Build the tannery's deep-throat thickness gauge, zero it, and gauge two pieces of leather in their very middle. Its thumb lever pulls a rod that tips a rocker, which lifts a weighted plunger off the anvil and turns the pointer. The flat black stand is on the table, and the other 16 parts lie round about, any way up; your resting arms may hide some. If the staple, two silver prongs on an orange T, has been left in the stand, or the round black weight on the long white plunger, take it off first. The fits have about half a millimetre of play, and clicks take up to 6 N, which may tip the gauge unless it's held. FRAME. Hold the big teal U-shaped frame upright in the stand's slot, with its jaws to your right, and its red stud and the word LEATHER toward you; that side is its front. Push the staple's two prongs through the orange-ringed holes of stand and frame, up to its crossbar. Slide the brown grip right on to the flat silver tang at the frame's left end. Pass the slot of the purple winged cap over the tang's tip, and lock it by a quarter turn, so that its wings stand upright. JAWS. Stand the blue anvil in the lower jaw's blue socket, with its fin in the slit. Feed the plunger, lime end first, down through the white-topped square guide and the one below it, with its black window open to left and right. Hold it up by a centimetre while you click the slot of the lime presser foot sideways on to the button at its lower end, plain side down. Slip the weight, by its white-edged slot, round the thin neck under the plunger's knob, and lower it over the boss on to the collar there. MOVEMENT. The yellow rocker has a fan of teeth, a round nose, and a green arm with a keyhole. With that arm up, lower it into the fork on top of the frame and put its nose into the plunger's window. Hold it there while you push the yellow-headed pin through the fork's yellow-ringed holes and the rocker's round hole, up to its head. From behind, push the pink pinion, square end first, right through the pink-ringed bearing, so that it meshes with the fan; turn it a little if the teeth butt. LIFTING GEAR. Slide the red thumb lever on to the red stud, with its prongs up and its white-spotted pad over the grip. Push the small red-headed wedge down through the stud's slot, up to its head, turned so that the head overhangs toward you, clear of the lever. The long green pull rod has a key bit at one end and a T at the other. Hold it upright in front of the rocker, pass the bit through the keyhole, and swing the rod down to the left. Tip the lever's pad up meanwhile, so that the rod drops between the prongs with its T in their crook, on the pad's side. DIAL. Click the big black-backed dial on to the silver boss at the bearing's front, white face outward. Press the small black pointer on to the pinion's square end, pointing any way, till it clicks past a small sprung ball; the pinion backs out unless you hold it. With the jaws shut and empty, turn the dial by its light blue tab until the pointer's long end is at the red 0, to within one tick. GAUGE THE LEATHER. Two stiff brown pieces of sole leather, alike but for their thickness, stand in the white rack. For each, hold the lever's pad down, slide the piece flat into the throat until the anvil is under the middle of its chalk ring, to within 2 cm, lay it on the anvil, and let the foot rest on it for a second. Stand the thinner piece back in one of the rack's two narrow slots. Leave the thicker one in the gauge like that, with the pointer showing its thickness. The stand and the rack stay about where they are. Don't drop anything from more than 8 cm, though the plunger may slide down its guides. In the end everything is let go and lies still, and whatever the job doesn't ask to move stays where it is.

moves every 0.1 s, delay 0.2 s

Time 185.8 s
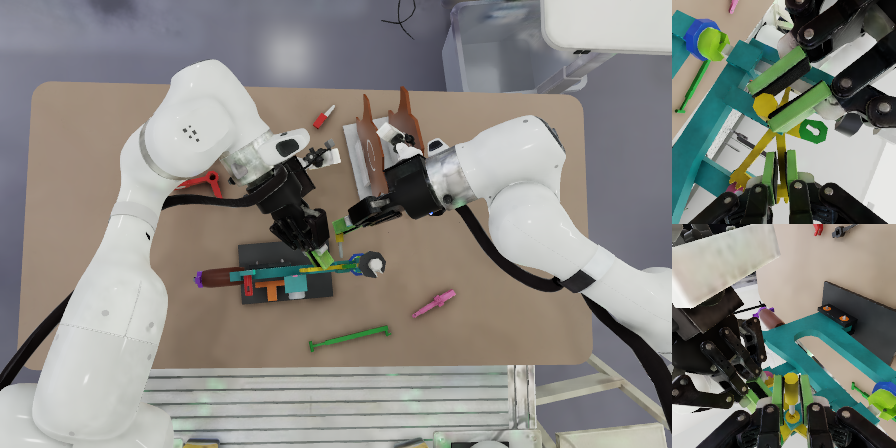C584 R512700264419548466549587504012e644664196 L507695250553532421556417505006e429657197

R500499494
R500499495
R501499494
R500500494
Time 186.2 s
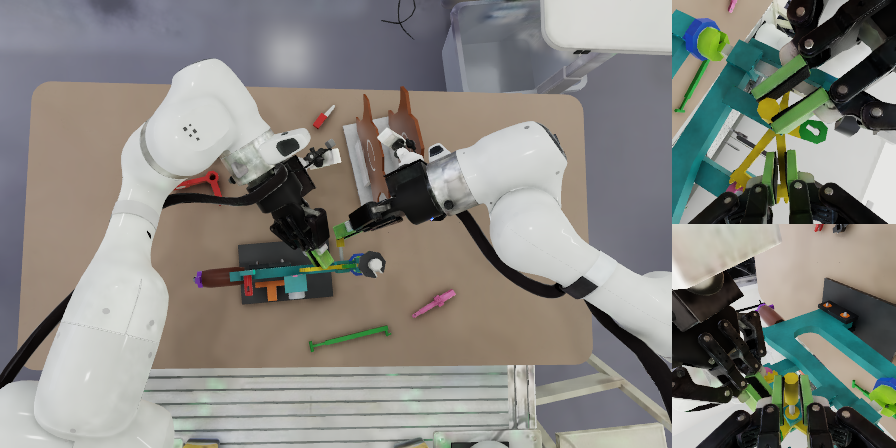C584 R512700262419548466549587504012e645664195 L507695250553531421556417505006e429658197

R500499495
R500499498
hold
hold
